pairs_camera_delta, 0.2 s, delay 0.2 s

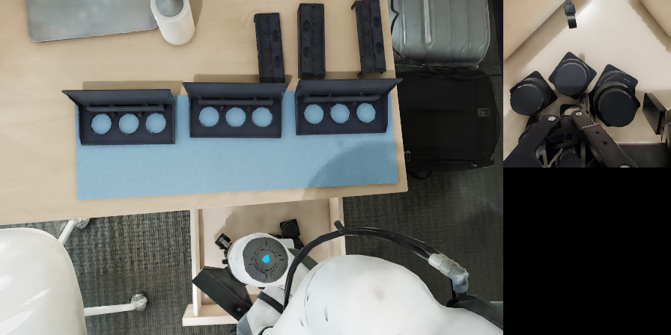R -30 212 964, -15 21 97, -77 -64 2, 57. Camera 793, 4 -7 -100

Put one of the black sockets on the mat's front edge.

position x=+1 y=+0 z=-1 rotation rx=+0.0 ry=+0.1 rz=+0.6 grip=-39
